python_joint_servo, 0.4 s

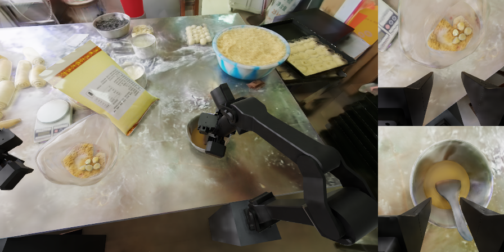R joints 16 81 58 -48 -4 -50, 289 -355 115, 29 16 -94, 89 -41 21, 46. L joints -40 85 76 -69 0 0, 228 258 170, 16 -14 -98, -64 -77 0, 46. Camera -17 -216 664, 54 -8 -84, -14 -99 0
right.servo_j([0.276, 1.405, 1.006, -0.838, -0.072, -0.880])
right.gripper.move(0.046)
left.servo_j([-0.695, 1.482, 1.325, -1.202, 0.003, -0.005])
left.gripper.move(0.046)

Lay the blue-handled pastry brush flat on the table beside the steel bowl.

right.servo_j([0.021, 1.624, 1.266, -1.109, -0.206, -1.239])
right.gripper.move(0.045)
